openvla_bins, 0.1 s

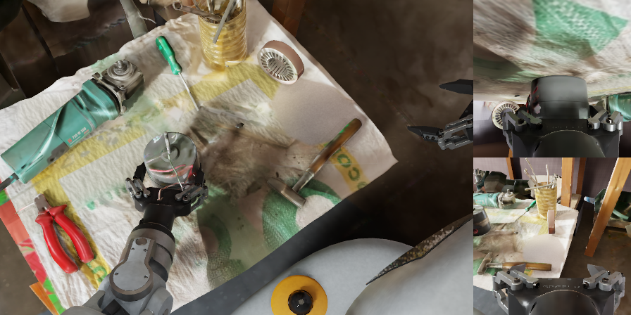R 307 -83 966, -65 -17 74, 62 -69 38, 102. L -110 8 1035, 10 -65 75, -99 -10 5, 92. Camera 962, 0 -46 -89

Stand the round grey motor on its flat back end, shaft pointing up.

128 128 128 128 128 128 255 128 128 128 128 128 128 128
